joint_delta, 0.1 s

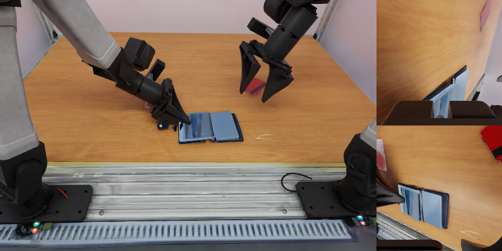R joints 17 96 67 -57 -26 14, 229 -149 100, -6 44 -90, 6 -90 -44, 67. L joints -30 109 42 11 45 -49, 216 15 20, 0 -82 -58, 7 -58 81, 0. Camera -196 31 425, 70 -3 -71, -3 -100 2

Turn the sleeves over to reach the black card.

R589507514519583625499 L513473500468499523500
